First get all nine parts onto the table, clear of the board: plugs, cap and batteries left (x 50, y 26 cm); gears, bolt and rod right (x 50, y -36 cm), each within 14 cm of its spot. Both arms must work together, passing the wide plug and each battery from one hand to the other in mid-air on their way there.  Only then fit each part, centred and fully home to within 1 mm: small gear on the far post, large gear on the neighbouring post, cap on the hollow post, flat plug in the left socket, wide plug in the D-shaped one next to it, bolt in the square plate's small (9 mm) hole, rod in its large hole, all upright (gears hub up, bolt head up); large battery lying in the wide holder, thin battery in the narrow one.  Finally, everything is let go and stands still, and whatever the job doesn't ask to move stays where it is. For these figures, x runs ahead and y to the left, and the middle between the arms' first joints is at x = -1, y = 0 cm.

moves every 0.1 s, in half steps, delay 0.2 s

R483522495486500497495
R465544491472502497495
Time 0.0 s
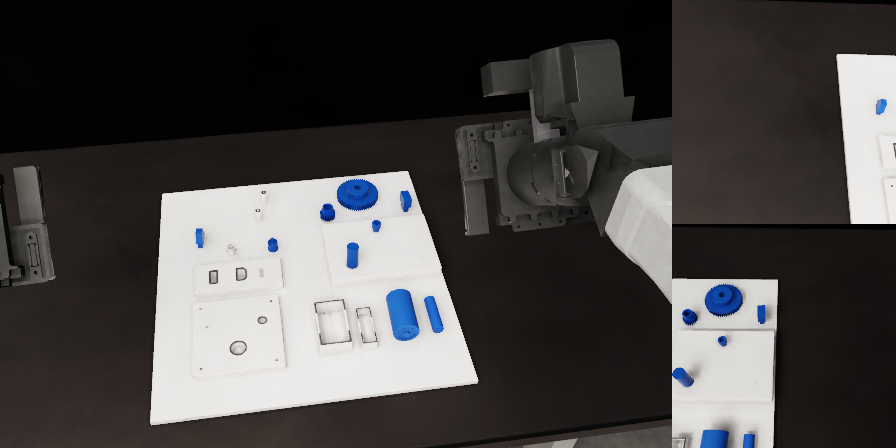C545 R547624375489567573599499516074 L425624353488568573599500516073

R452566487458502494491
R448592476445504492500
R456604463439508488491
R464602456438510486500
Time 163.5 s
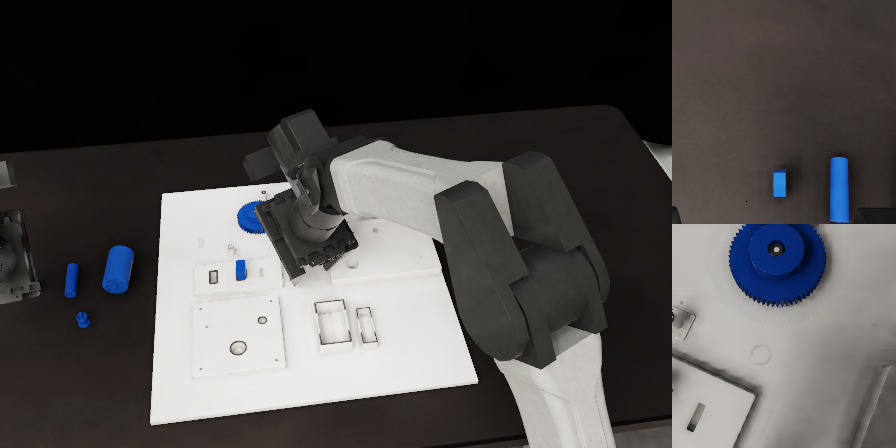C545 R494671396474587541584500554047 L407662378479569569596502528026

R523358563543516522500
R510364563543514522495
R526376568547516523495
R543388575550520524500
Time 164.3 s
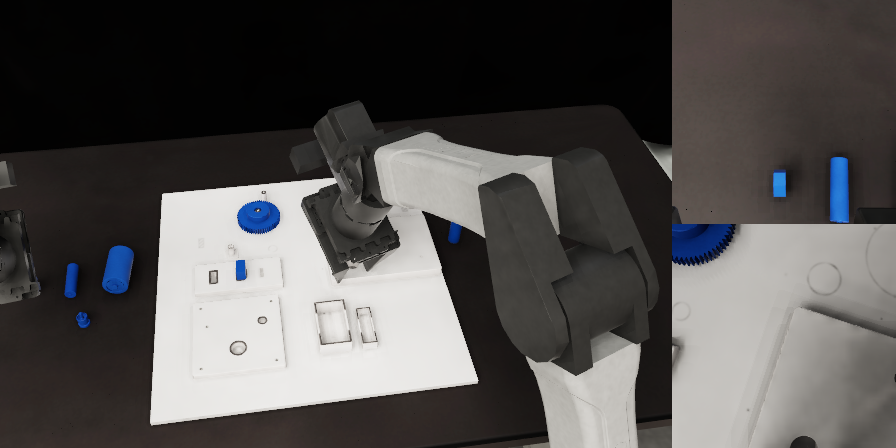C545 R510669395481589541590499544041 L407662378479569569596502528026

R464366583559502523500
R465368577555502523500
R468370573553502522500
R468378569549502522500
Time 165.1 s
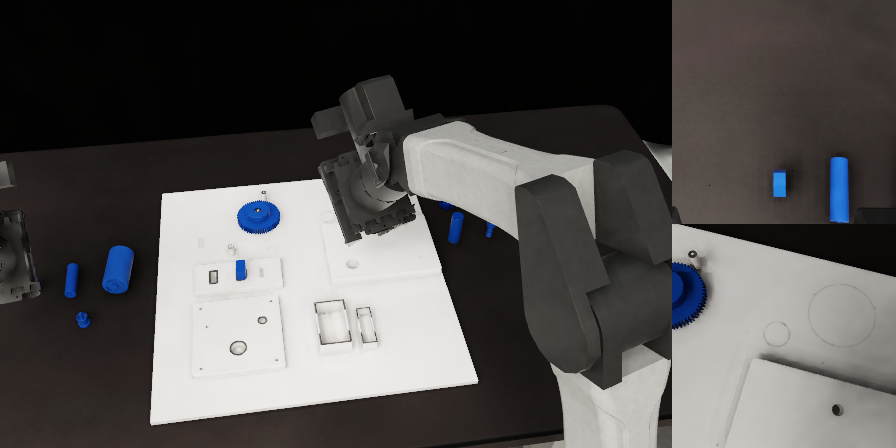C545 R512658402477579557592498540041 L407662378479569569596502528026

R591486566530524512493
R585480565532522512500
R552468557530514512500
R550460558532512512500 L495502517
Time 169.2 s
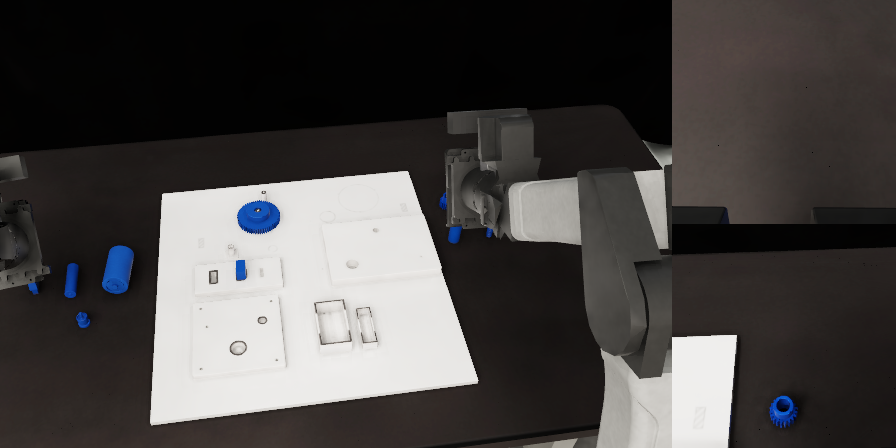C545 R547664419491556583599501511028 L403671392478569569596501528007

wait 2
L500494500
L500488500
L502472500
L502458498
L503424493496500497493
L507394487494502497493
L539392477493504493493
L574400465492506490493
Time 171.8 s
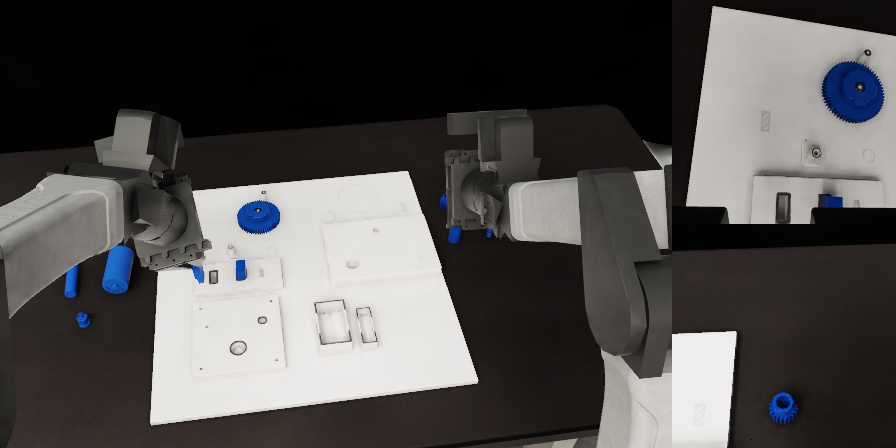C545 R547664419491556582599501511028 L460658386505579562597481517007

L501496464491500502493
L500496465491500502493
L500496465493500503493
L500496467493500503493
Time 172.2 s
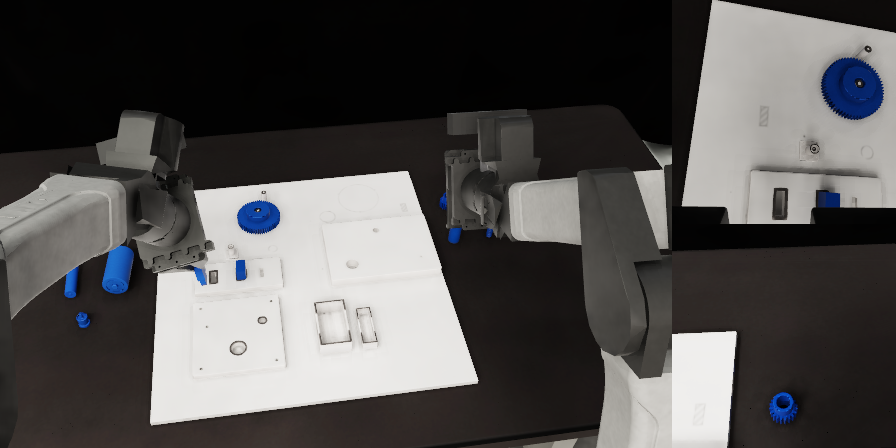C545 R547664419491556582599501511028 L461658385505579561596480518007

L502494470
L500492478
L500494488
L499500496
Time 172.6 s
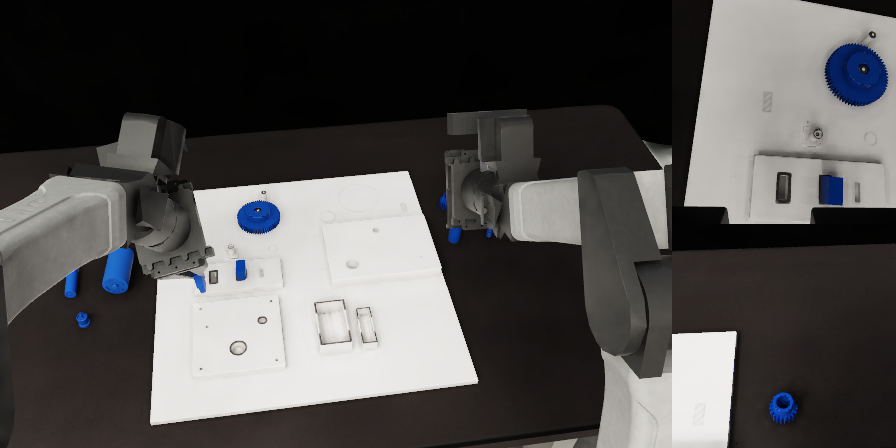C545 R547664419491556582599501511028 L461658382504581559597482518007

L498506498
L498506498
hold
hold
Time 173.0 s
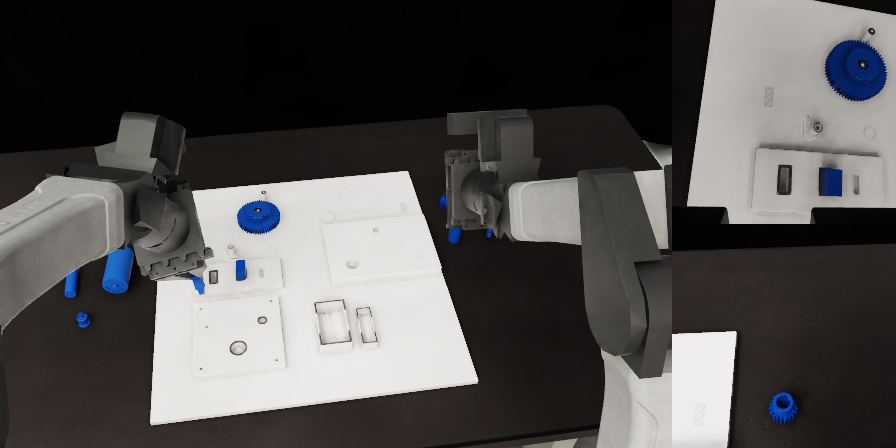C545 R547664419491556582599501511028 L461657381504581559597482518007

hold
L499498504
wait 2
L501498504
L505506527
L511514551502502500493
L511520571
L510528575
L507532560
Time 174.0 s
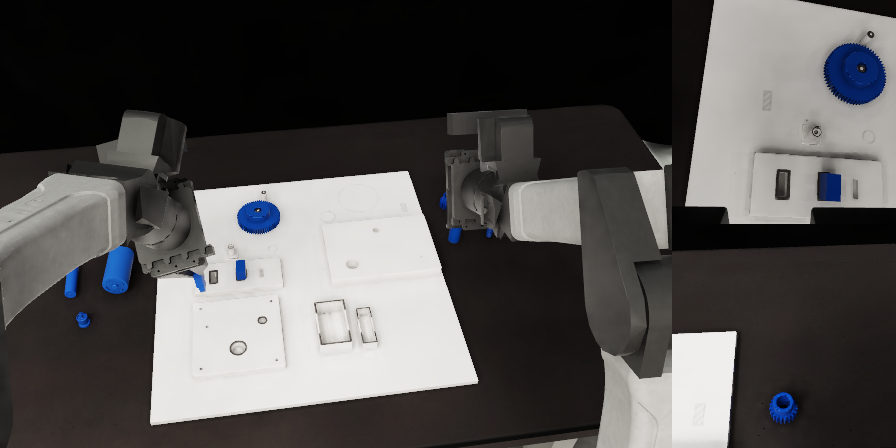C545 R547664419491556582599501511028 L462657384504581559597482518007

L500534543
L496536530
L496532522
L496532522
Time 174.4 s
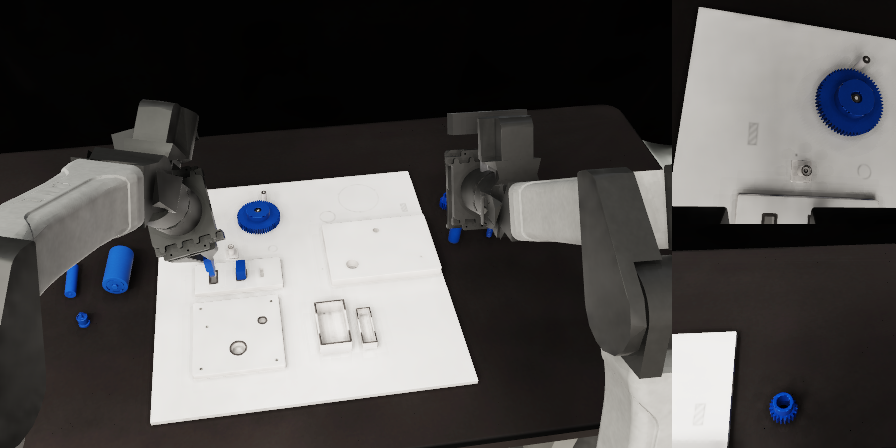C545 R547664419491556582599501511028 L463660391504581559597482518007

L496534524
L494534523
L494538523
L492542521
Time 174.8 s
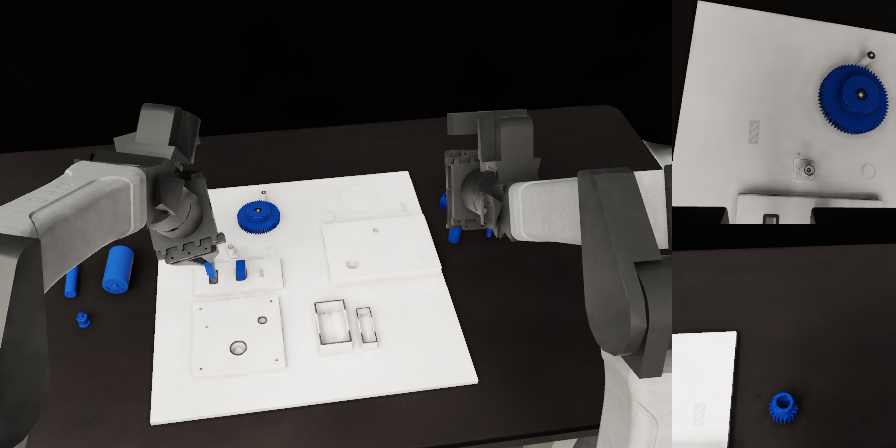C545 R547664419491556582599501511028 L463662391504581558597482519007

L492544519
L491546517
L491546513
L490544510
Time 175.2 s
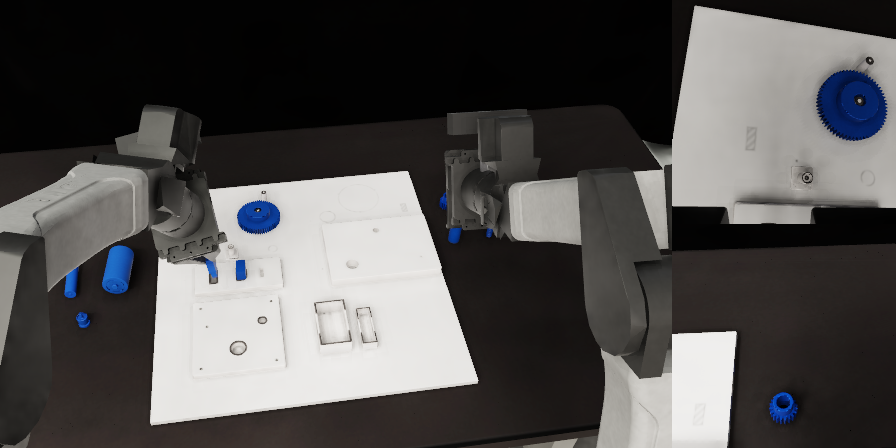C545 R547664419491556582599501511028 L463662392504580560597482518007

L490540510
L490538510
L490538510
L490538510
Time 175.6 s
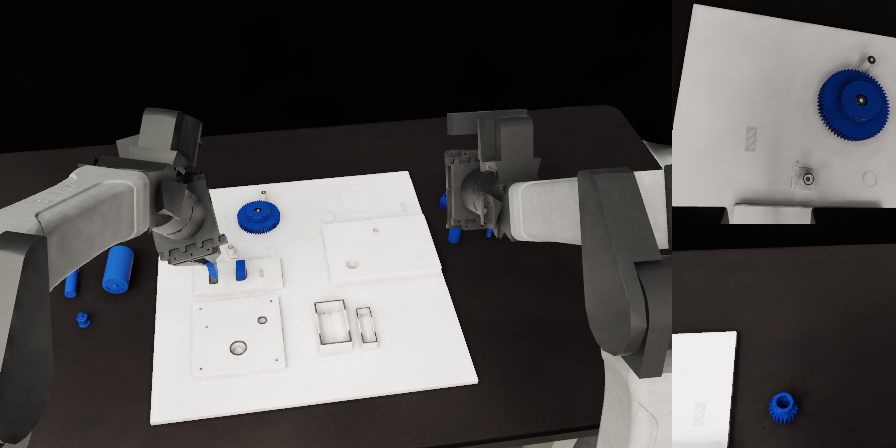C545 R547664419491556582599501511028 L463663392504580560597482518007

L493534507
L495522503
L502506502
L502506500
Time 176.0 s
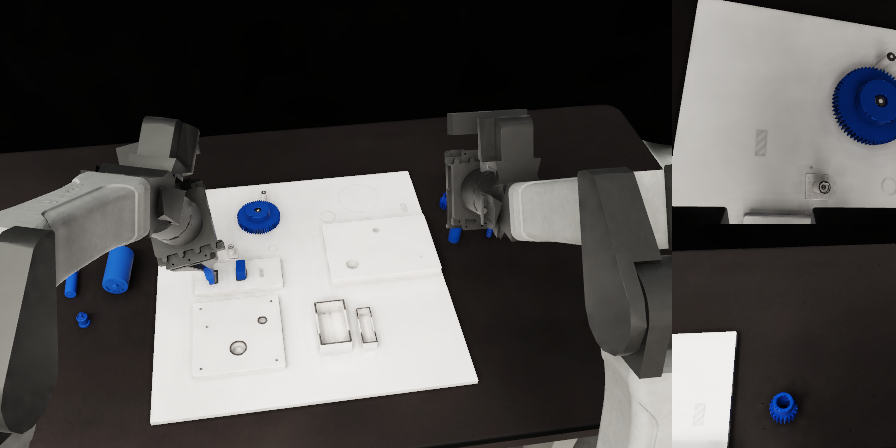C545 R547664419491556582599501511028 L461667394503581559597483519007

L502506498
L503506496
L503506496
L503506496
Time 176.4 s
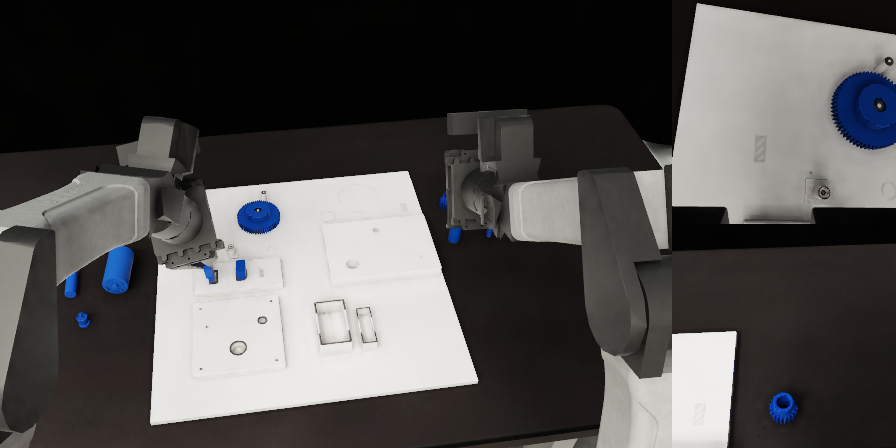C545 R547664419491556582599501511028 L461667394503580560597483518007

L503506496
L503506496
L503506496
L503506496
L500506498
L496504497
L496506501
L493506503
L493506505
L493508507
L497508507503502515493
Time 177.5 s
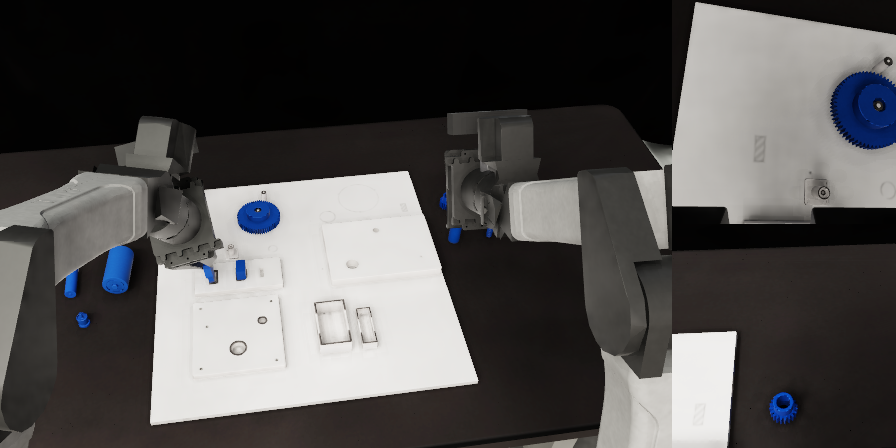C545 R547664419491556582599501511028 L461667394505580560597482517007

L499510506509502528493
L502504502515502539493
L500502498519500548493
L499500496525498539493
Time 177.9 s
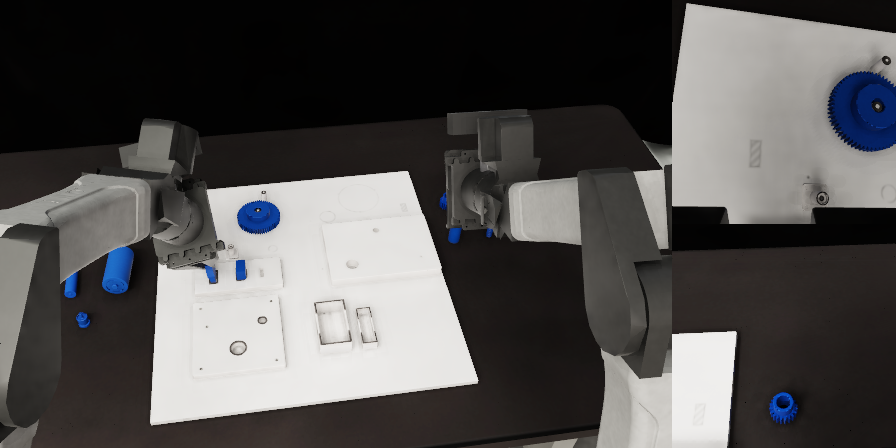C545 R547664419491556582599501511028 L462669395504580560598484515007

L499500494527496528493
L497500495519496518493
L496500497512496512493
L497500495504498509493
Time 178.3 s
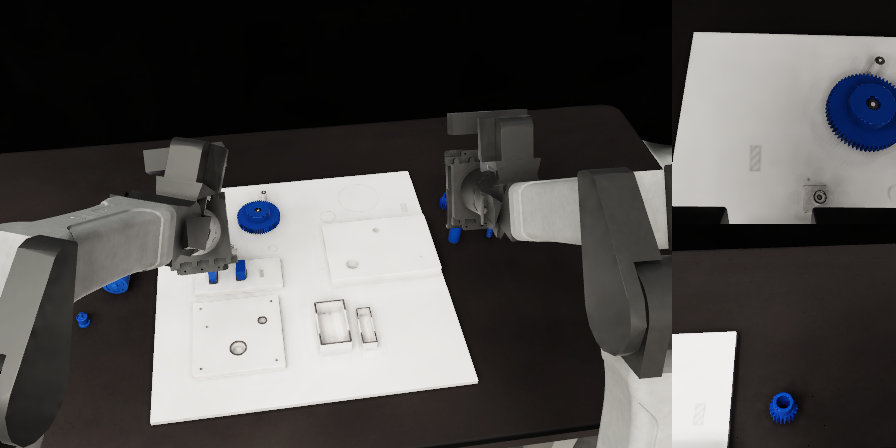C545 R547664419491556582599501511028 L462669395492572569599498513007

L497498495503498507493
L497498495503498505493
L497498495503498505493
L497498495503498505493
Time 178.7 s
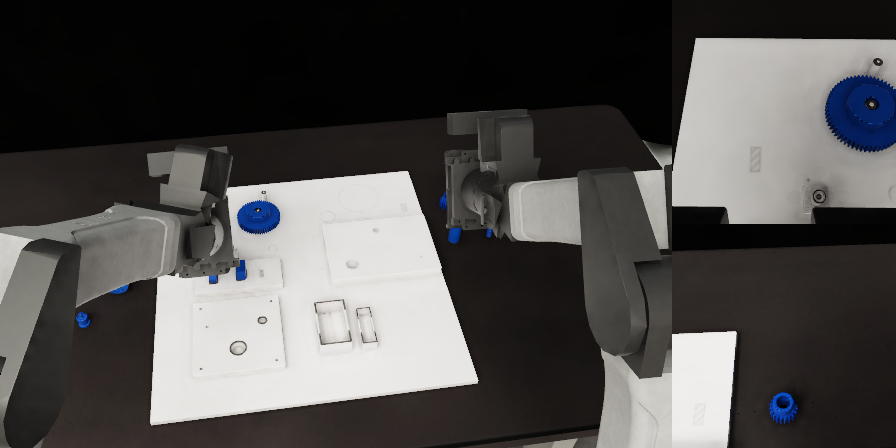C545 R547664419491556582599501511028 L462670395491570571599500513007

L497498495503498505493
L497498495503498505493
L497498495
L497498495
L497498495
L497498495
R494496529 L499498494
R490492553500500498500 L499500494
R490492555 L500500492
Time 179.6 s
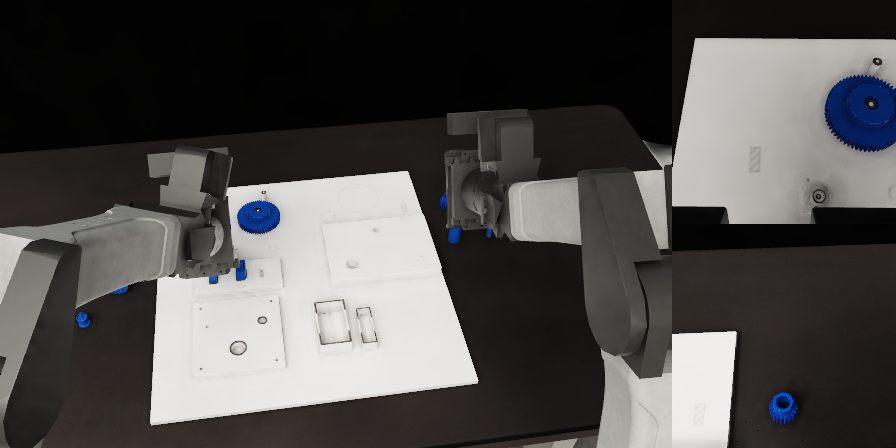C545 R547664419491556582599501511028 L462670395491570571599500513007

R492524551 L500502492
R496568530486500497500 L500504492
R497590524482500497500 L500506492
R499584516484500497500 L500506492
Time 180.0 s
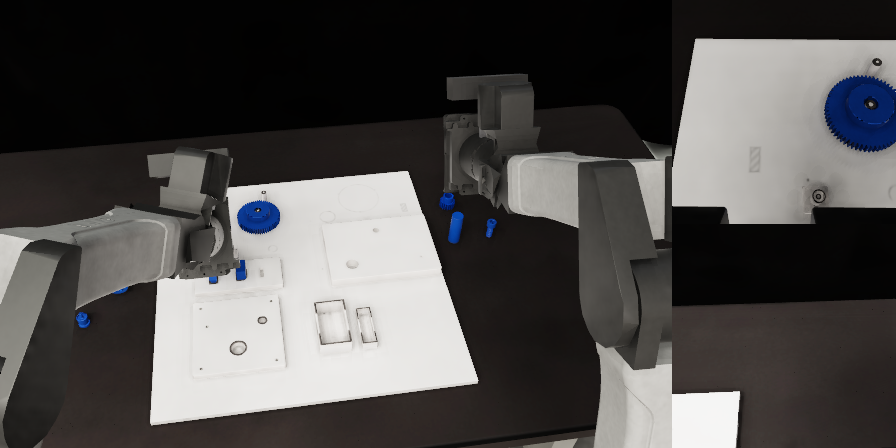C545 R546655428490549586599501511028 L462670395491569571599500513007

R497568514486500497500 L500506492
R499552518490500498500 L500506492
R496548520492500499500 L500504492
R497554516492500499500 L500506492
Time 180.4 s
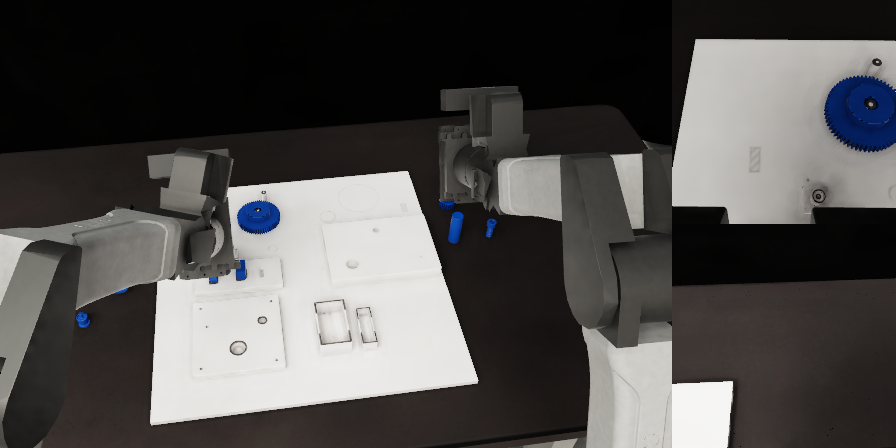C545 R546662431490553584599501511028 L462670395491569572599500513007

R498560512490500498500 L500506492
R497560514490500498500 L500504492
R497554516492500499500 L500504492
R497546514494500499500 L500504492
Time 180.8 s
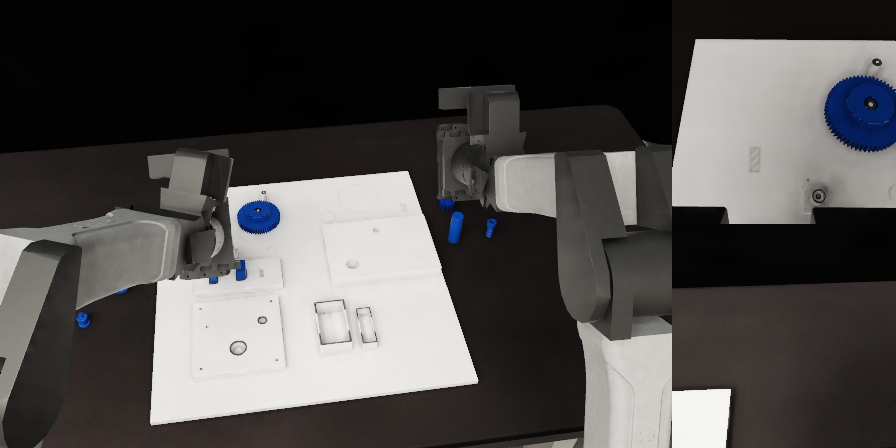C545 R546664433491553584599501511028 L462670395491569572599500513007

R499542508494500499500 L500504492
R499540508 L500506492
R499540508 L500506492
R499540508 L500506492
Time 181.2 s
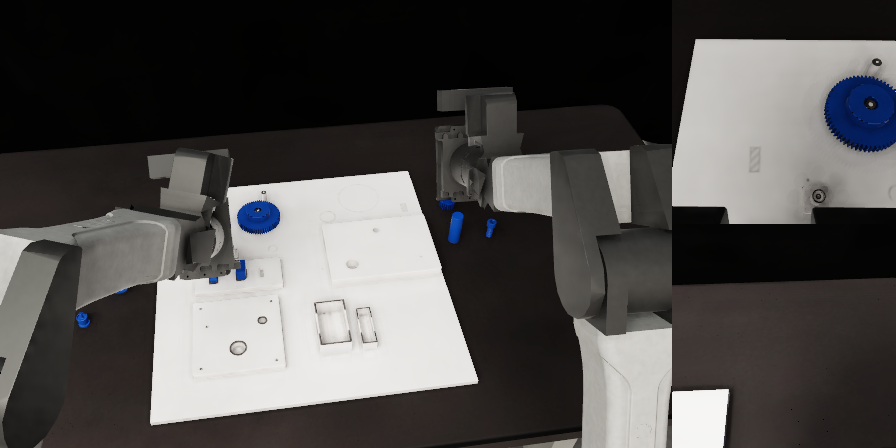C545 R546665434491554584599501511028 L462670395491569572599500513007

R499540508 L500504492
R499538504 L500504492
R500524500 L500504492
R500506502 L500504492
R499492504 L500504492
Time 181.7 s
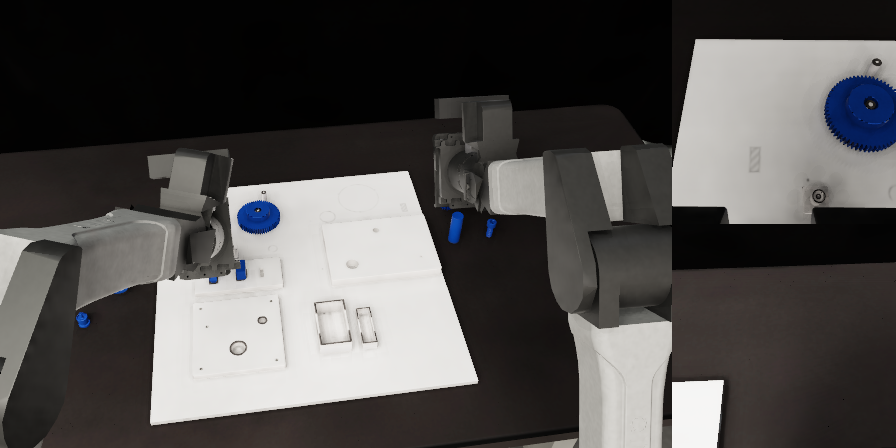C545 R546670434491557582599501511028 L462670395491569572599500513007

R499492504 L500504492
R499492504 L500504492
R499492504 L500504492
R499492504 L500504492
R499492504 L498504491
R499492504 L500504492
R500494502 L500504492
R500496502 L500506492
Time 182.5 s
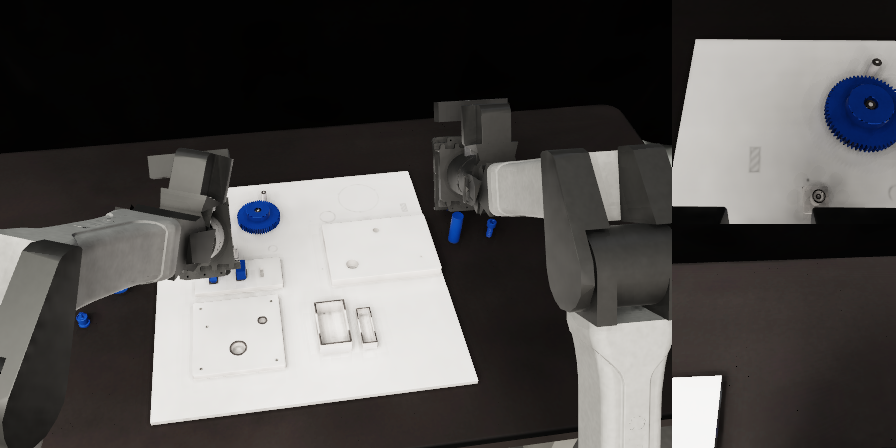C545 R546671434491557582599501511028 L462670395491569572599500513007

L500506492
L500504492
R502500500500500500471 L501502496500498502525
R504500501500500500471 L504500499500500500525
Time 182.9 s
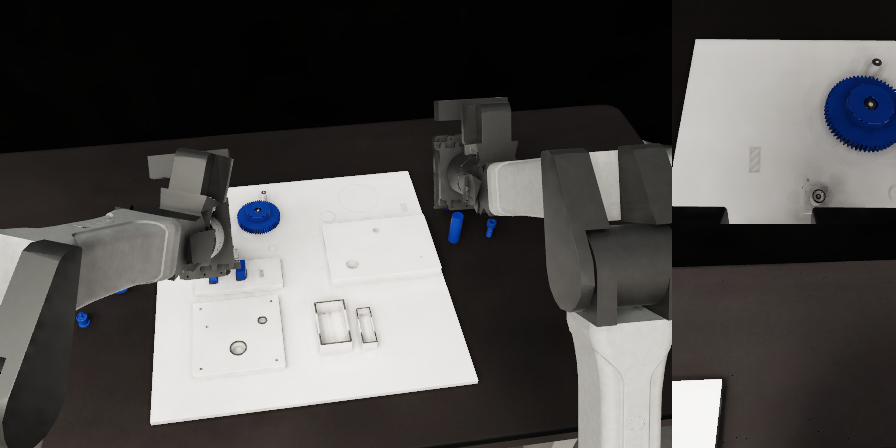C545 R546671434491556582599501511028 L462670395491569572599500513007

R504500501500500500484 L504500501500500500523
R502500500500500500488 L502490500
R502500500500500500488 L501480494
R502500500500500500488 L502468488
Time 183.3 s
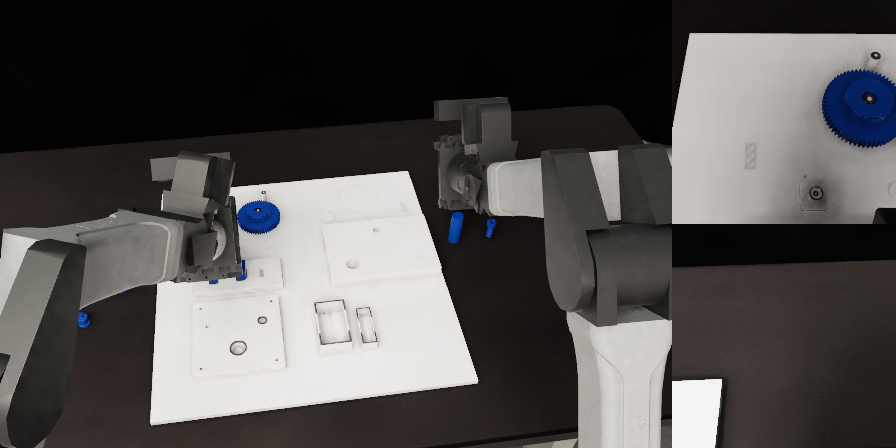C545 R546671434491556582599501511013 L463671395491570571599500513033

L504454480
L501438472
R502496500 L503432454
R502492498 L503428440
R502490498 L509422443
R500490498 L511422465511498498500
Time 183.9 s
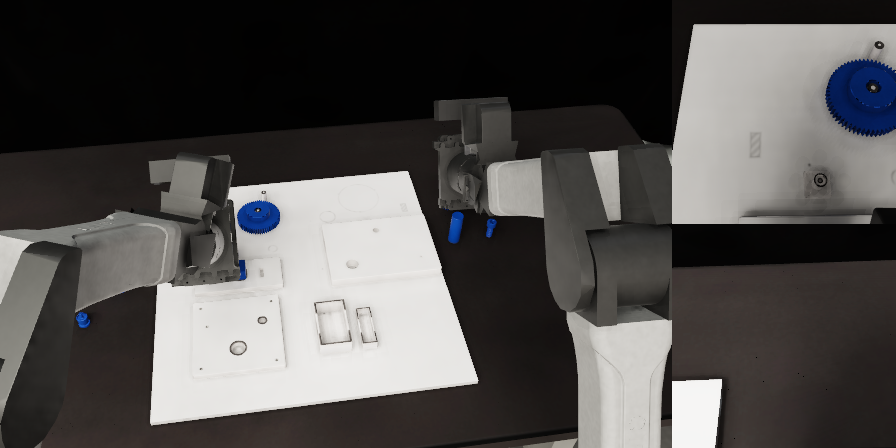C545 R546671434491556582599501511013 L462671391491572569599501512032

R500484498 L508422477513496498500
R500480498 L506428479513494498500
R501478496 L505432474511494498500
R500480492 L505430474513494498500
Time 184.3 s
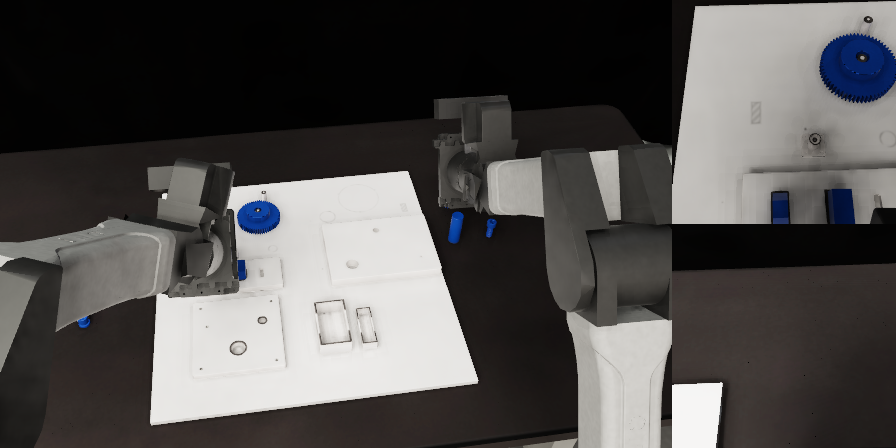C545 R546670435491556583599501511013 L463669385492573568599502510032

R500480490 L504428478513494498500
R500478488 L502428480515494499500
R502476488 L501430482515492499500
R503476486 L501432484513492498500
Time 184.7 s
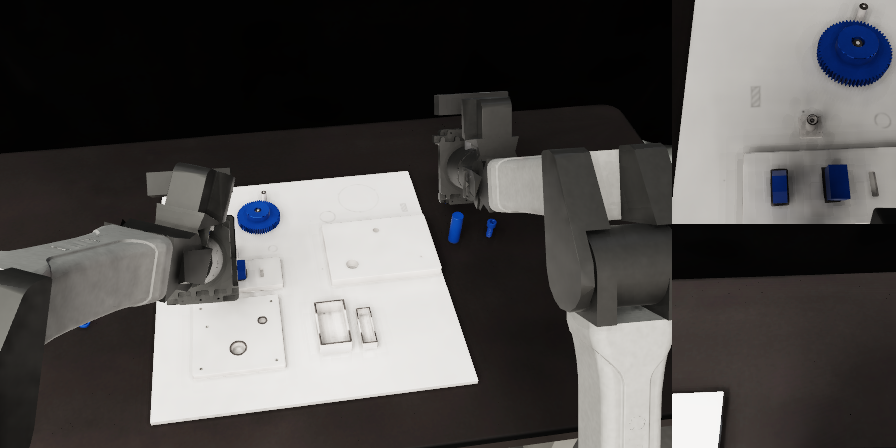C545 R546669436491555583599501511013 L464668382492574567600502510032

R503480486 L501436492513492498500
R501480484 L501438496515492499500
R501480486 L498438498515492499500
R501480486 L498438498515492499500
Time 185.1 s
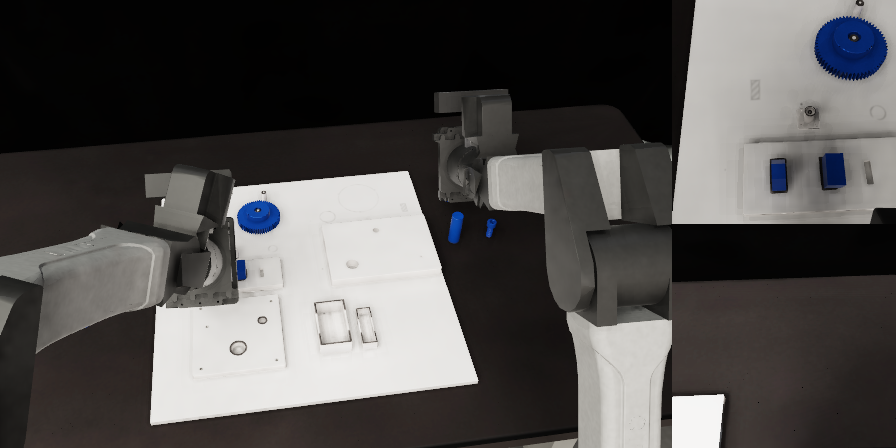C545 R546668436491555583599501511013 L464667380493574567600501509032

R501480486 L500436498515492499500
R500478488 L500440500515494499500
R501482492 L500454502510496500500
R501492496 L496476501506496501500
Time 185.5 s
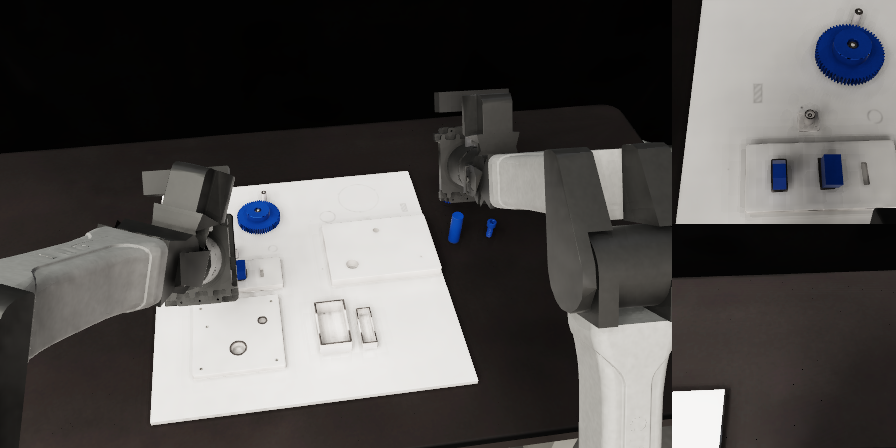C545 R546667435491556582599501511013 L464663380492572569599501511032

R500504498 L496496499
R498510498
R498510498
R500508500
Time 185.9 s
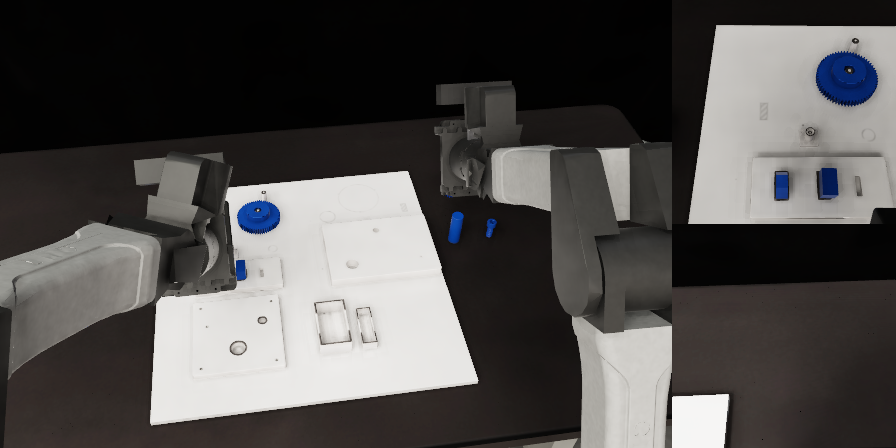C545 R546664434491556583599501511013 L464659380490569572599500513032

R500506500
R500506500
R500506500
R500506500
R500506500
R500506500
R496464499 L461502489498500500500
R494424499502496500490 L422504473494500499500
R456412487506488503490 L390506459492502499500
R419410476511480504490 L372500455492502499500
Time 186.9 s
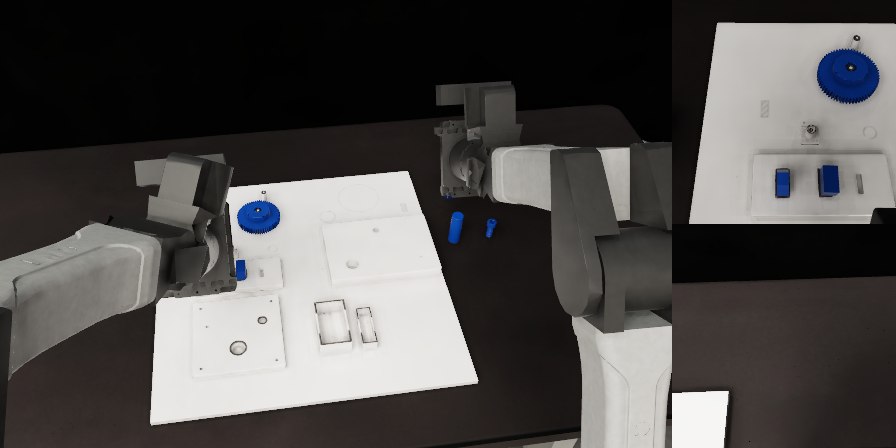C545 R546664434491557582599501511013 L463660379490570571599501513032

R383432463513474505490 L378496454494506499500
R360462455511470504490 L393500451492512499500
R358494446509470504490 L409504452490514498500
R369506451509472506490 L421506456490514498500
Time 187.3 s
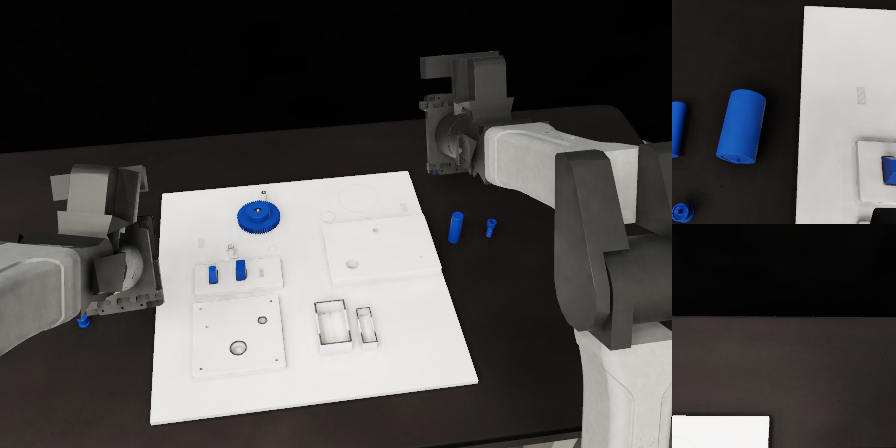C545 R536651433484552584598500518013 L441660372485572567598502520032

R378500456513474507490 L442508462492516499500
R378480465519476510490 L460508466492516499500
R374470468522476510490 L477506473494514499500
R370466467522474510490 L488504479496512497500
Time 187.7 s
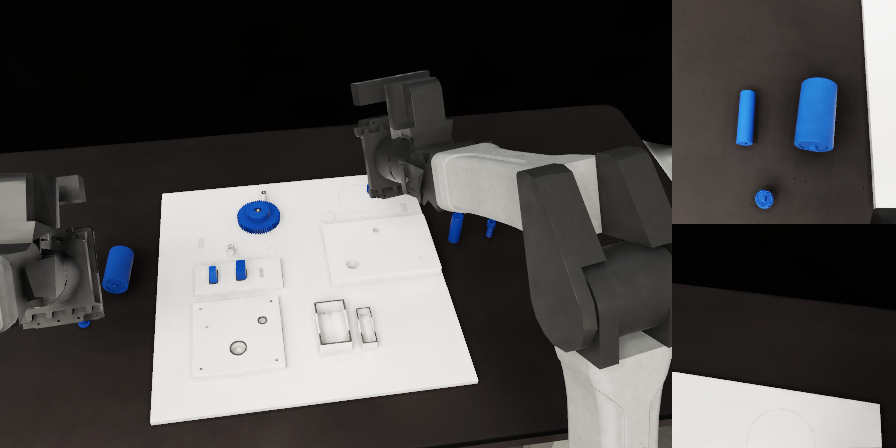C545 R514655424471552581594500533013 L427660367485575565598502520032

R384474470522478510490 L495504485498510498500
R401484473519482510490 L497502485498508498500
R434506481515488507490 L498502487498508498500
R457522490509492506490 L498502487498506498500
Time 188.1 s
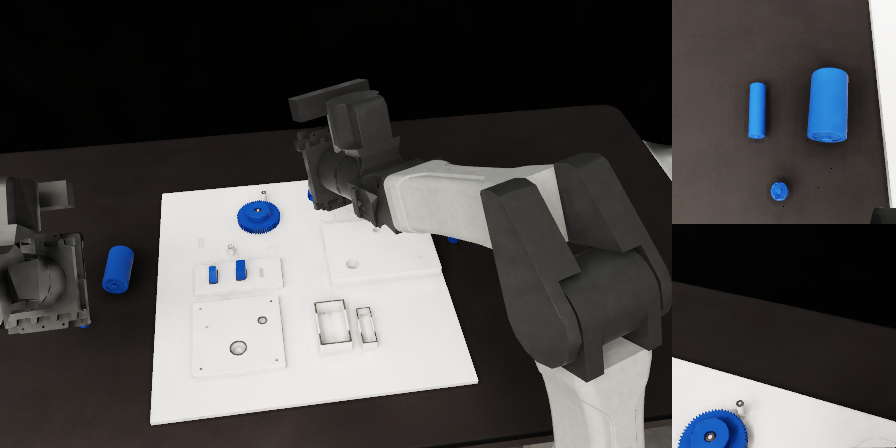C545 R494652419458544579588500547013 L425660366487576564599503517032

R480532496506496503490 L496502489498506498500
R490540498 L496502489
R493544497 L498500491
R495546495 L501500492
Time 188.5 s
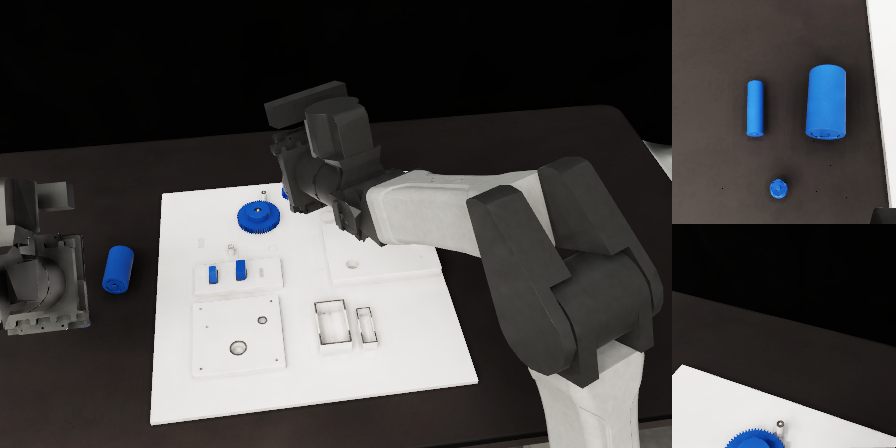C545 R487650417453538580586500550013 L425660365488576564599502515032

R495546493 L503500496
R495544493
R495544493
R495544493
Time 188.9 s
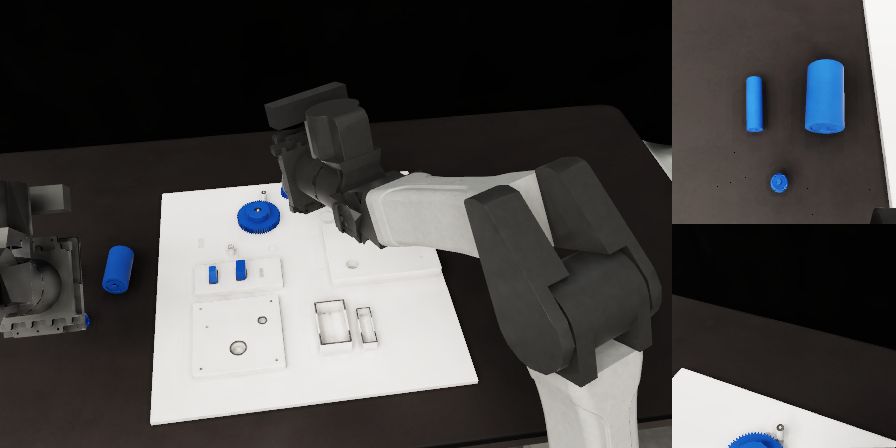C545 R487650418453537580586500551013 L425660364490576564599502513032

R495540493
R495526493
R494504497
R496488501
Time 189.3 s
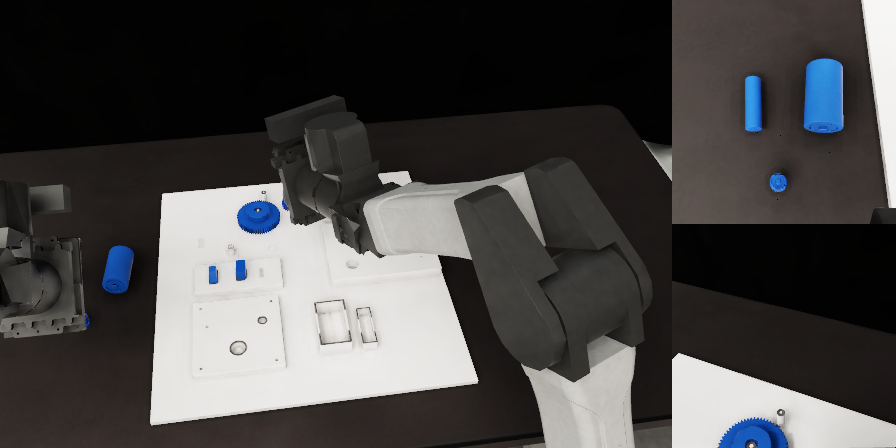C545 R487656417453540579586500551013 L425660364490576564599502513032

R497486504
R499490504
R500492502
R502492502
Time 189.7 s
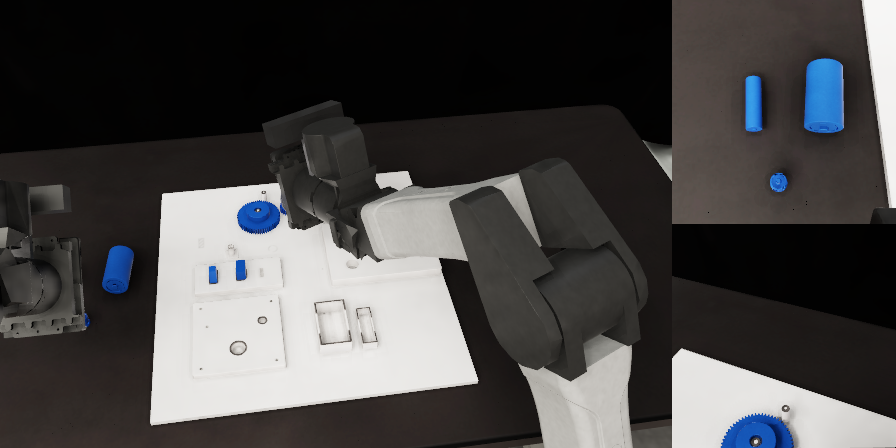C545 R486656417453539579586500551013 L425660364490576564599502513032

R502494502
R502494502
R502494502
R500494502
R487498528
R473502554
R469506565
R472524562
R478542549489502494490
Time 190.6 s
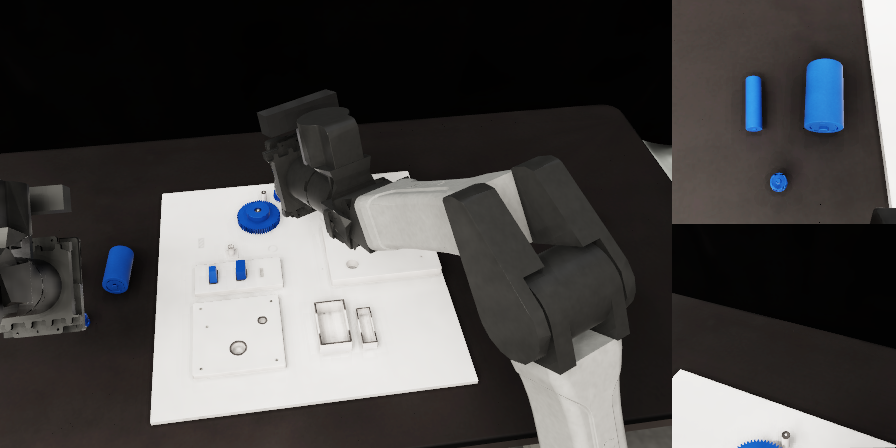C545 R483653422452535580586500551013 L425660364490576564599502513032

R481548545487502491490
R487548534487502491490
R499554518487502493490
R505558505487502493490
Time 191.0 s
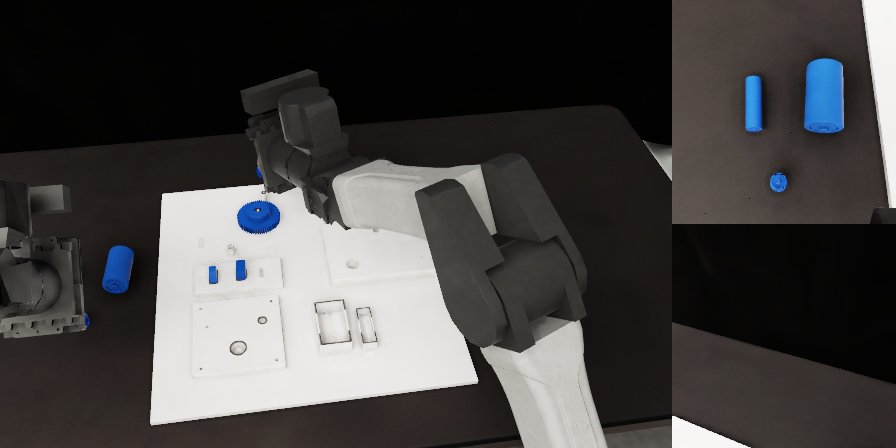C545 R477653432451532581586500551013 L425660364490576564599502513032

R508556500489502494490
R508554500489500494490
R508550500491502494490
R508544500493502497490
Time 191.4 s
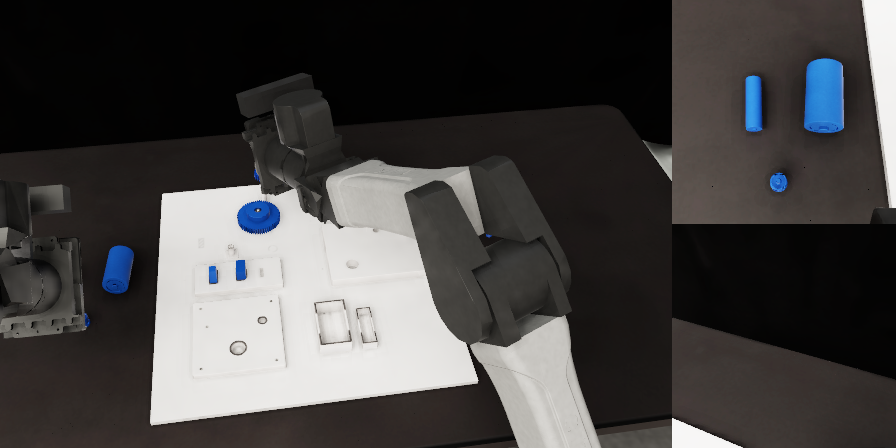C545 R476656434452534581586500551013 L425660364490576564599502513032

R508544500493502497490
R508546501493502497490
R508550501493502497490
R508552501494500497490
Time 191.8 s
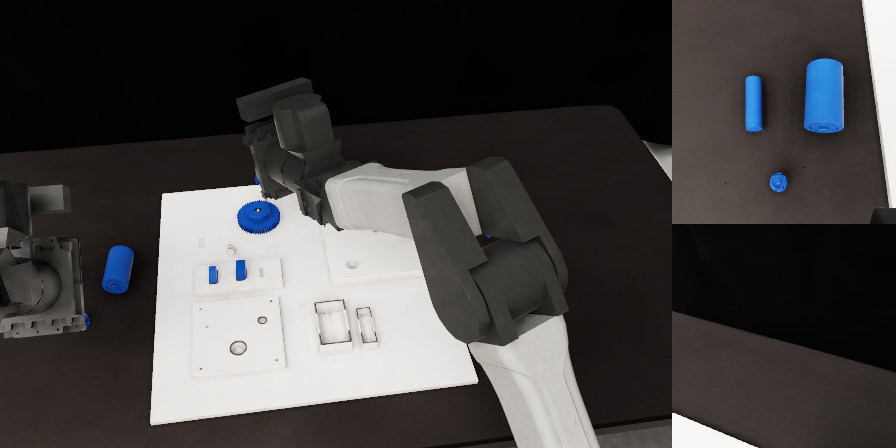C545 R476658434452535580586500551013 L425660364490576564599502513032

R508544501494502497490
R506534501
R506530501
R508530501
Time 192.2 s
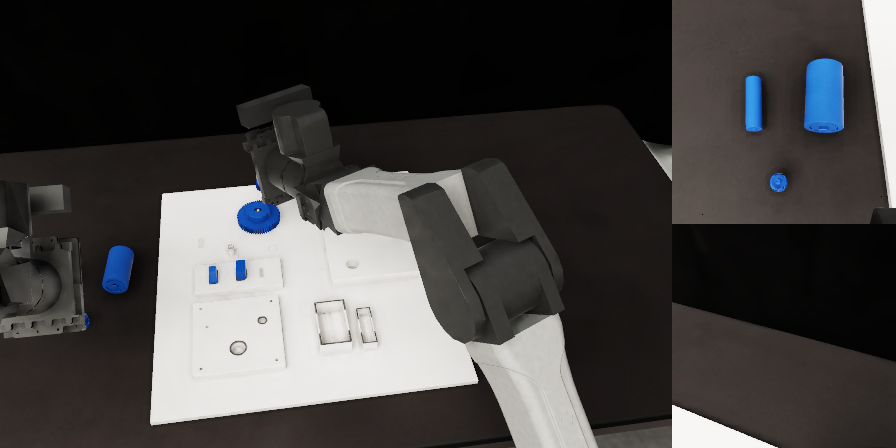C545 R476661433452537580586500551013 L425660364490576564599502513032

R508530501
R508530501
R508528500
R504522499
R504512499
R502504498
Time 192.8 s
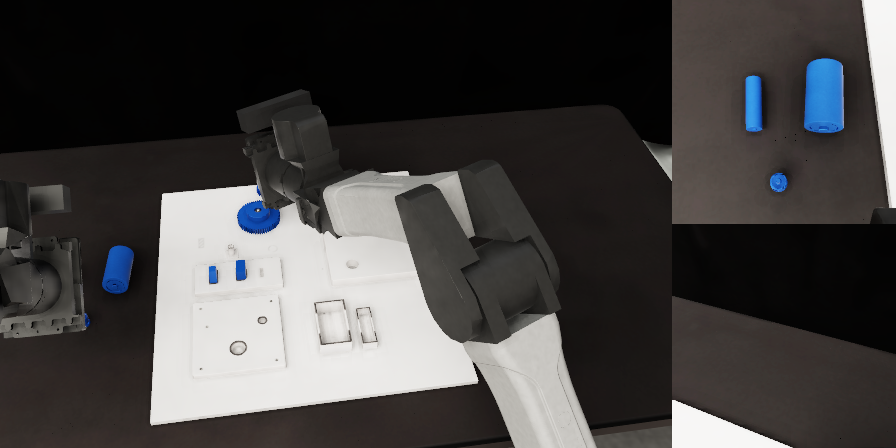C545 R477664433453538579586500551013 L425660364490576564599502513032

hold
hold
hold
hold
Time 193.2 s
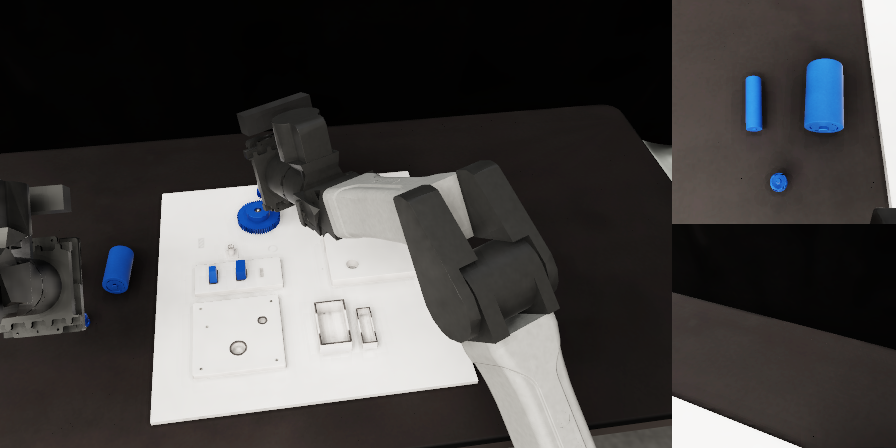C545 R477665433453538579586500551013 L425660364490576564599502513032

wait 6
R500502500
R498504502
R495504503
R495504505
R495504507489500494490
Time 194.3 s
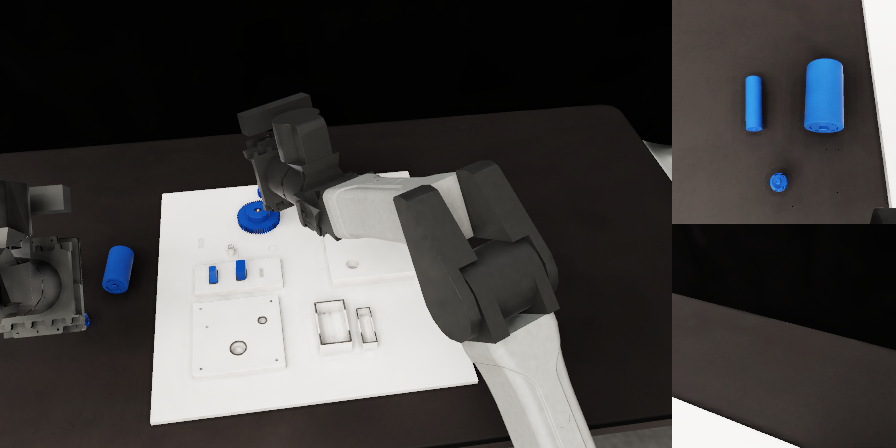C545 R477665434453538580586500551013 L425660364490576564599502513032

R494506509480500488490
R494508511474500485490
R497510507473500483490
R499506506482500488490
R499504504489500494490
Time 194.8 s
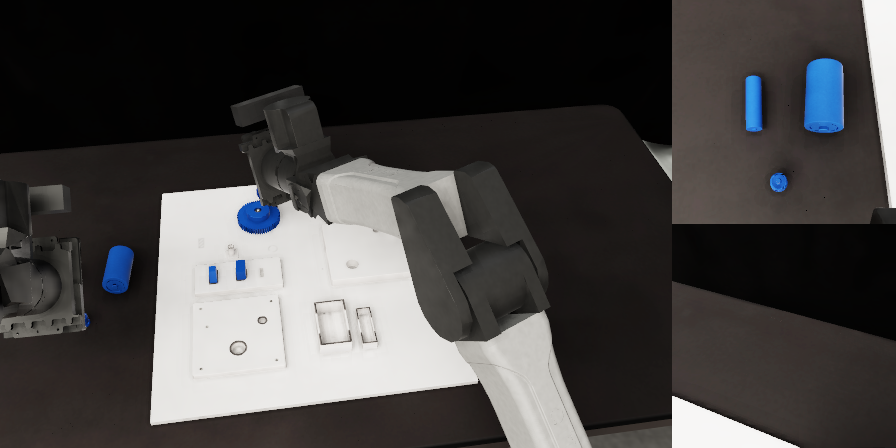C545 R476666435455547576586500551013 L425660364490576564599502513032

R500502502
hold
R495494503
R495494503
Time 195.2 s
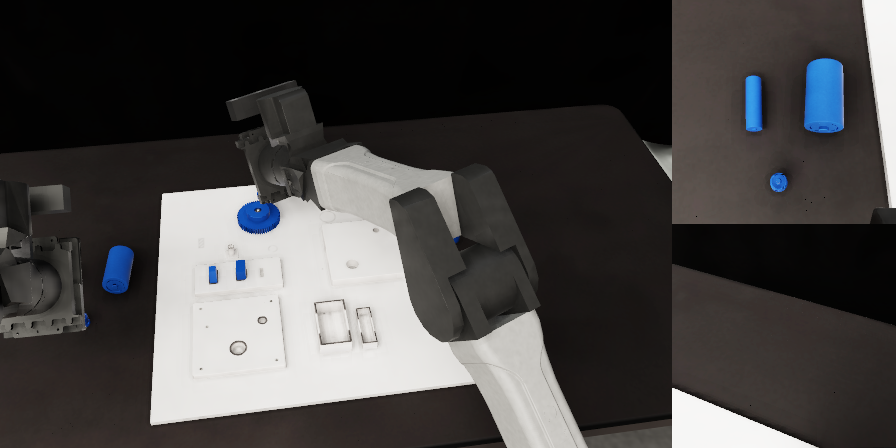C545 R476667435457553573586500551013 L425660364490576564599502513032

R497494504
R498496502
hold
hold
